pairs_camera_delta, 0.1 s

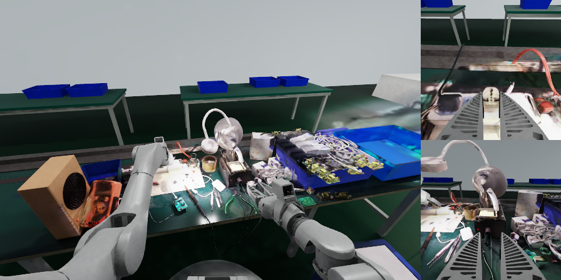R 175 183 674, -24 -16 96, 97 -13 22, 39. L -254 115 930, -20 19 96, 97 -13 22, 33. Base. Camera 614, 0 -86 -50

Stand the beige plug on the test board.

R: position x=+0 y=+0 z=+0 rotation rx=-0.1 ry=+0.0 rz=+0.0 grip=-1 | L: position x=+0 y=-2 z=-1 grip=-9 | base forward=+0 left=+0 turn_left=+0.0
